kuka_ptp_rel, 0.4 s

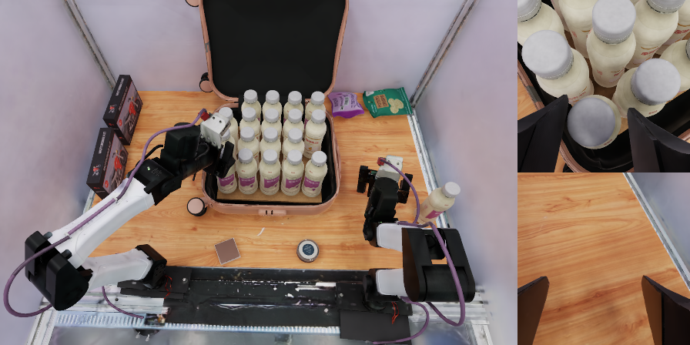R joints 4 77 13 50 23 -6, 339 -349 92, 92 -32 -24, -27 -94 20, 87. L joints -32 61 52 -19 -1 0, 295 128 230, 76 -45 -47, -52 -86 -1, 57. Camera -189 -25 961, 51 6 -86, 10 -100 -2

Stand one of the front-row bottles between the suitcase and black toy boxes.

L: PTP_REL {A1 0.03, A2 -0.07, A3 -0.10, A4 -0.02, A5 0.05, A6 0.01}
L: GRIP(57.3)
